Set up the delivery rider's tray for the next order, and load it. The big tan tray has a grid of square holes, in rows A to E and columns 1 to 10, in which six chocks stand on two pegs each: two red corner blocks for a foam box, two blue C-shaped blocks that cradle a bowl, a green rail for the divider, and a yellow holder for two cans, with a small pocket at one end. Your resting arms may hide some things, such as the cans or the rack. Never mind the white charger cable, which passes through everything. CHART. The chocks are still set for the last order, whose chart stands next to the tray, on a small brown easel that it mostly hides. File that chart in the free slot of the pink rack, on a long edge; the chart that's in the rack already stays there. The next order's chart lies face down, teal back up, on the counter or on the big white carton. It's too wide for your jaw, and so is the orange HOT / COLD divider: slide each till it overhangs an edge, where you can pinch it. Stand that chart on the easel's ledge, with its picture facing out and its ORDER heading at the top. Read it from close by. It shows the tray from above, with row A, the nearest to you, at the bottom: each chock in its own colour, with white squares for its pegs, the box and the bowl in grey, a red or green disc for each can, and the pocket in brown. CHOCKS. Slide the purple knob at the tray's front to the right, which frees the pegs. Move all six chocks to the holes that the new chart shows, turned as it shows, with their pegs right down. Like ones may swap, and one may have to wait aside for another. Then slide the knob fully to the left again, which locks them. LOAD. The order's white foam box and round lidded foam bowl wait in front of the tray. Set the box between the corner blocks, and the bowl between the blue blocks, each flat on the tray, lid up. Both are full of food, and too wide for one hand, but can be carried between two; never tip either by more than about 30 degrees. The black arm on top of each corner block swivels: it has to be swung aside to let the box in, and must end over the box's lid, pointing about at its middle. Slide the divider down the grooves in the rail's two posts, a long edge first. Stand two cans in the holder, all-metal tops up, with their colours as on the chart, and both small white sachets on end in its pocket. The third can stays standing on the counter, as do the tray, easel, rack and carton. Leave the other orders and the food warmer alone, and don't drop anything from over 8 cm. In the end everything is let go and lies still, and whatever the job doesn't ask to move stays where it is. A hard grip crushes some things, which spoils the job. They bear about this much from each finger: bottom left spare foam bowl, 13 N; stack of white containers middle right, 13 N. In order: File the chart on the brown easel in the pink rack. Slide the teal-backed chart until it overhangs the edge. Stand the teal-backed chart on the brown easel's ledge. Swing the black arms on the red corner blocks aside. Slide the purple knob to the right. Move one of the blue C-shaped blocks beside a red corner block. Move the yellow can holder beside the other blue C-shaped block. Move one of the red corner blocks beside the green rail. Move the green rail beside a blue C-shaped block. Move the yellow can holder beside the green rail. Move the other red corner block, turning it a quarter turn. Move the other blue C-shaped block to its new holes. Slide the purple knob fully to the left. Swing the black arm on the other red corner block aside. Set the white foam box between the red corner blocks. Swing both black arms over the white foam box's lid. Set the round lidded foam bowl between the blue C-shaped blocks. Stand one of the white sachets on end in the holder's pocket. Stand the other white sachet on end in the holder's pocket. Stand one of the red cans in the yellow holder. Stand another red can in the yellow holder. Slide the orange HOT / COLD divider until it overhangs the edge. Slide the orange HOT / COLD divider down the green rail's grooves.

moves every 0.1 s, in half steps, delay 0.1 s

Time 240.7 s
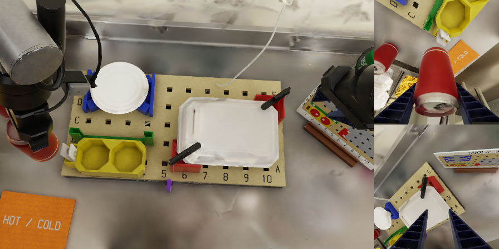C570 R572655317490594533572529438039e618599245 L437657301477597487548499413066e409587270

L590458497502528500490
L596486498502528500490
L566530497502520500490e546492520
L536562499502510500490e525500512
L506560498
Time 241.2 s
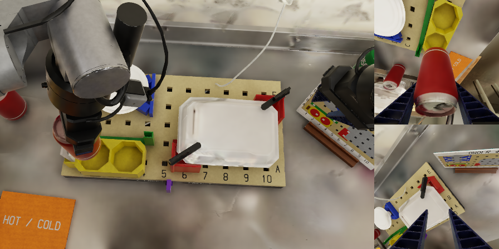C570 R572655317490594533572529438039e618599245 L455659301475597492531500405066e421584276

L502546500
L498538502
L500536500e506502503
L500520498e504494500
hold
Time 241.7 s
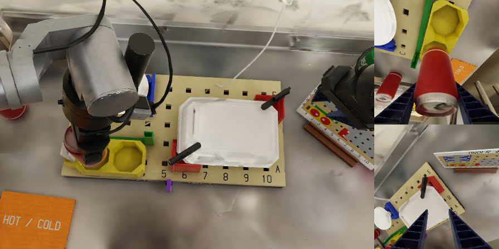C570 R572655317490594533572529438039e618599245 L455670300475596492531500405066e422586277

L502494502
L502494502
L502496502
hold
hold
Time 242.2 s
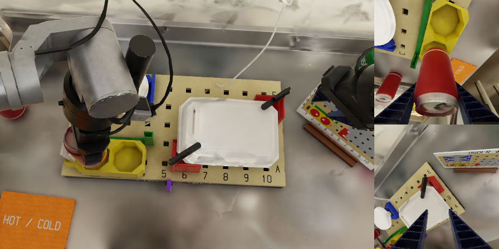C570 R572655317490594533572529438039e618599245 L456669301475596492531500405066e422586278

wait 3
L500512500
L500524500
L500528500
L498524498
L498522500
L498522500
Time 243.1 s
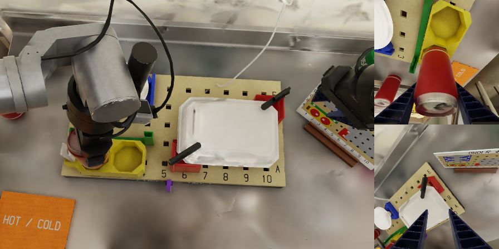C570 R572655317490594533572529438039e618599245 L456674301475597492531500405066e423588278

L498526498
L498528498
L498524498e502502502
L498520498e502500502
L498514498
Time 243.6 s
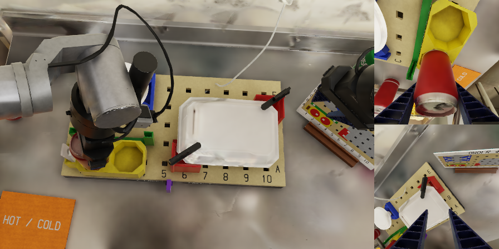C570 R572655317490594533572529438039e618599245 L456680300475596492531500405066e423590279

L500514500
L500518502
L498516502
L498510500
L498506500
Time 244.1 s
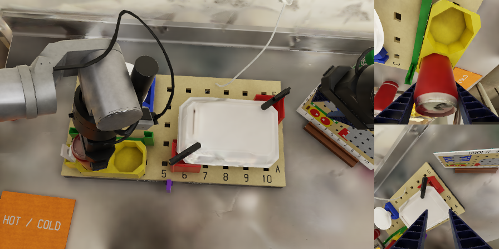C570 R572655317490594533572529438039e618599245 L456682301475596492531500405066e424591279

L498504500
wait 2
L498502500500502500514
L500502500500502500510
L500502500500500500508
hold
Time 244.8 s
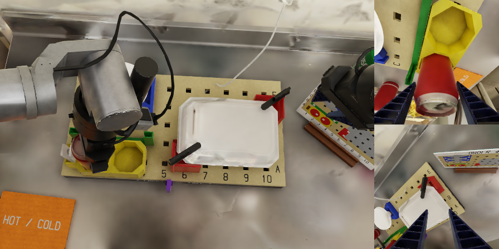C570 R572655317490594533572529438039e618599245 L456683301475596492530500405075e424591279

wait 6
L506474502
L512448505
L521428510
L521424510
L495424518510482499513
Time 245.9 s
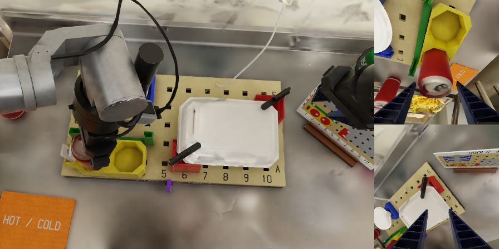C570 R572655317490594533572529438039e618599245 L459671301474596492530500405075e424586278

L470424525516466499513
L446450530520450500507
L439478535524440500500
L431498536526436500500
L431504536526436498500
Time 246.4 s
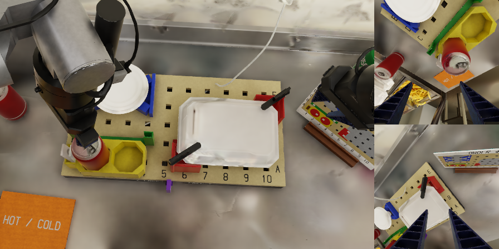C570 R572655317490594533572529438039e618599245 L446661309477597500571516431087e416581272

L429510534524436496500
L429512534524436496500
L429512534522436494500
L431512534521436492500
L429512534523436492500
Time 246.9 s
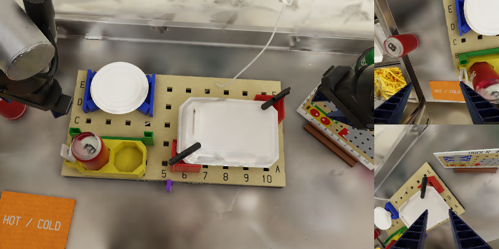C570 R572655317490594533572529438039e618599245 L428664319480598508597521488087e406582266

L429512534523436492500
L427512534521436490500
L429512534521436488500
L428512532521436486500
L430512532521438486500
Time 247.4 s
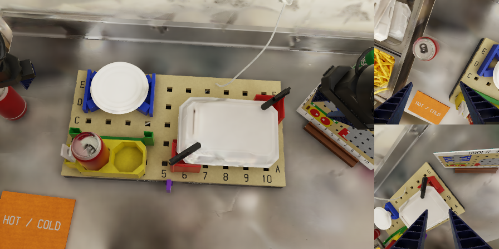C570 R572655317490594533572529438039e618599245 L411667328483597517587507549087e400584261

L450522522511460491500
L471532514506482496500
L487540511502494498500
L491542507
L493542507
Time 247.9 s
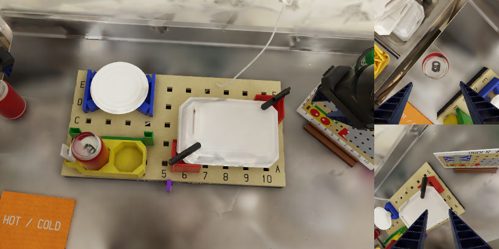C570 R572655317490594533572529438039e618599245 L403675333484597520576499565087e398587260

L491540507
L492524503
L496508500e496512500
hold
hold
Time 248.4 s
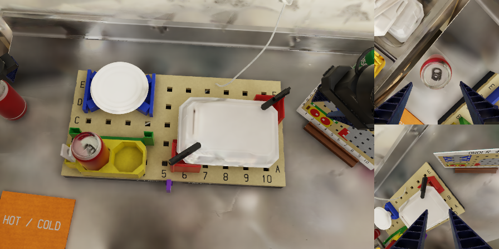C570 R572655317490594533572529438039e618599245 L402681334483597520576500565087e399591262

hold
hold
L496514502
L495530506
L495540506
L492536505
